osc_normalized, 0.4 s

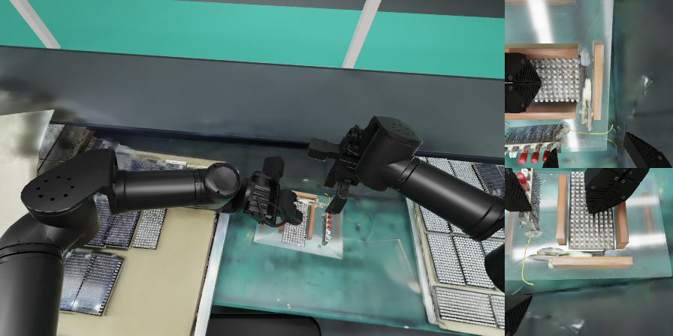R 458 -233 32, -24 15 -96, 95 -18 -26, 98. L 397 -129 26, 0 -42 -91, -18 -89 41, 0. Camera 163 -4 740, 50 1 -87, 1 -100 0

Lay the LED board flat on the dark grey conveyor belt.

[-0.017, 0.013, 0.107, -0.013, -0.026, 0.041, -0.80, -0.003, 0.001, 0.108, 0.000, 0.000, 0.000, 1.00]
